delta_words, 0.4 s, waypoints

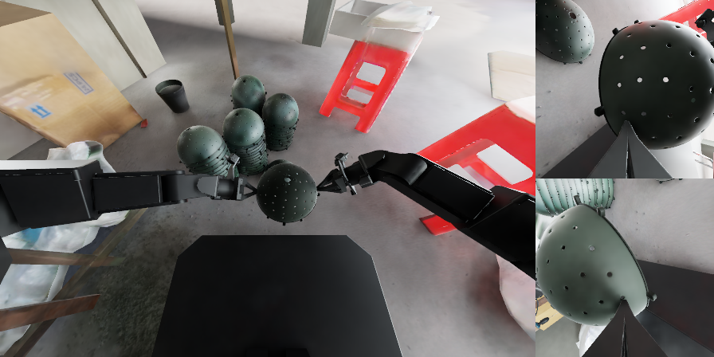R 171 442 219, -75 66 -7, 65 72 -25, 0. L -45 456 213, 77 61 18, 64 -69 -34, 0. Base. Camera 771, 0 87 50, 100 0 0

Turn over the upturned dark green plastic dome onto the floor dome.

R right 0 L right 18 up 15 near 8 cw 2 tipright 3 B511484517
